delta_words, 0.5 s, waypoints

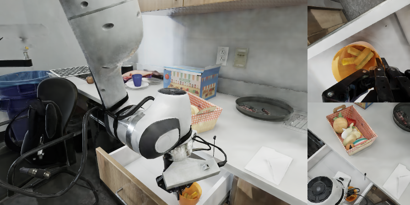R 71 475 432, 8 100 4, -97 9 -24, 4. Camera 589, 0 36 93, 100 1 0

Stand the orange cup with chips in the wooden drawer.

R down 15 near 1 tipnear 1 tipright 1 close 4
